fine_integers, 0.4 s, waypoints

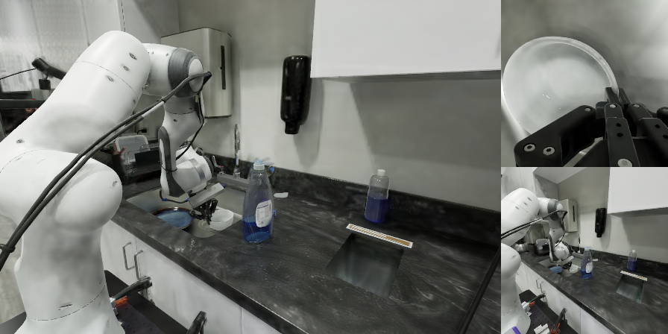R 578 228 46, 27 -10 -96, -88 39 -29, 6. Camera -118 -450 558, 80 53 -27, 56 -83 1
57828,22796,4603,-16162,24706,-3524,591

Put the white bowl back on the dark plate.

55806,26901,9649,-15518,25410,-3495,1
